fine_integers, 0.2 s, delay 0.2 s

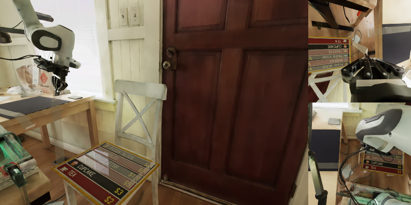R 334 208 132, -16 30 -94, -5 95 31, 2. Camera -20 -708 325, 77 57 -29, 59 -81 -1
33420,20783,13216,1149,-29564,-4621,164

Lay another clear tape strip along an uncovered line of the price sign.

34576,16846,7686,1115,-29770,-4166,8
